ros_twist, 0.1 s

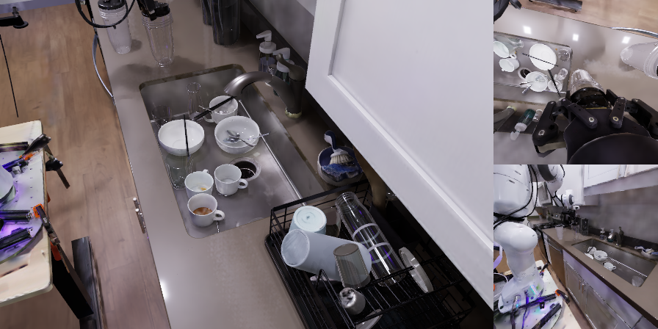R 577 367 220, 15 3 -99, -19 98 1, 86. Camera 404 -938 805, 26 65 -72, 93 -38 0

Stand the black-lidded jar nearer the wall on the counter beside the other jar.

twist: {linear: {x: 0.014, y: 0.128, z: 0.005}, angular: {x: 0.00, y: 0.00, z: 0.04}}
gripper: {position: 0.046}
